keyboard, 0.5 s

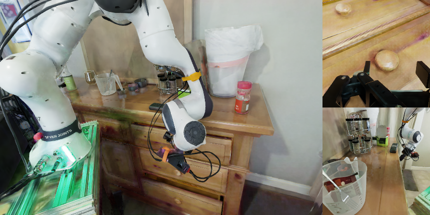R 16 522 613, -17 69 70, -78 -53 34, 70. Camera 360, -4 45 89, 100 10 0

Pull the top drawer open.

> a2 f12 w13 x1
